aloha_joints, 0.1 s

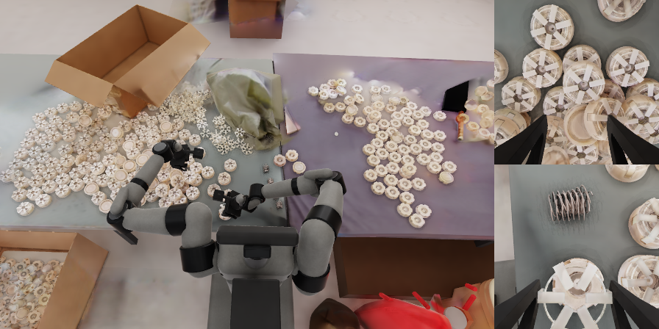R joints -63 17 -99 -99 59 24 4, 293 129 70, 7 57 -82, 99 -14 -1, 59. L joints -30 65 -28 -104 -13 15 -79, 471 318 141, 1 -14 -99, -100 2 -2, 51. Camera -188 19 1233, 52 1 -85, 3 -100 0
[-0.518, 1.134, -0.488, -1.812, -0.228, 0.256, -1.383, 0.57, -1.093, 0.299, -1.728, -1.724, 1.026, 0.424, 0.076, 0.66]

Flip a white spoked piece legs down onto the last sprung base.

[-0.520, 1.127, -0.498, -1.808, -0.250, 0.252, -1.388, 0.57, -1.071, 0.292, -1.725, -1.709, 1.007, 0.431, 0.081, 0.60]
